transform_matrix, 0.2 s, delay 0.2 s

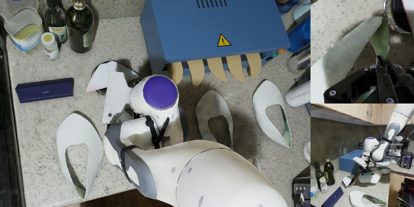R 545 53 100, 21 -3 -98, 97 -15 21, 5. Camera 301 203 953, 27 -23 -94, -6 -97 22
matrix: 0.154 0.966 0.209 0.545 0.988 -0.152 -0.026 0.053 0.006 0.210 -0.978 0.100; gripper: 0.005

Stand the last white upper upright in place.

matrix: 0.158 0.968 0.195 0.532 0.987 -0.156 -0.027 0.053 0.005 0.196 -0.980 0.117; gripper: 0.000
